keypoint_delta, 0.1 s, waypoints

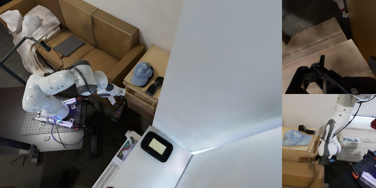R -183 1393 695, 20 94 26, -56 -11 82, 84. Camera 1258, 0 89 45, 100 0 0

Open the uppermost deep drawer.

R478489425504495497508504490
